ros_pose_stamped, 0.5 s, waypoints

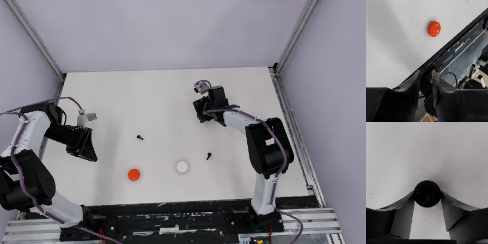R 467 -147 48, 61 34 -71, 49 -87 1, 49. L 234 290 141, -6 -61 -79, -29 -75 60, 21. Camera -83 -31 918, 50 -2 -86, -4 -100 0
right_pose: {position: {x: 0.4667, y: -0.1472, z: 0.0478}, orientation: {x: -0.896, y: -0.234, z: -0.367, w: 0.092}}
right_gripper: {position: 0.0488}
left_pose: {position: {x: 0.2337, y: 0.2895, z: 0.1408}, orientation: {x: 0.934, y: -0.147, z: 0.018, w: 0.325}}
left_gripper: {position: 0.0214}

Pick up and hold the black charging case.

right_pose: {position: {x: 0.4659, y: -0.1379, z: 0.0224}, orientation: {x: -0.885, y: -0.263, z: -0.368, w: 0.108}}
right_gripper: {position: 0.0062}
left_pose: {position: {x: 0.2332, y: 0.2894, z: 0.1412}, orientation: {x: 0.934, y: -0.148, z: 0.021, w: 0.326}}
left_gripper: {position: 0.0206}
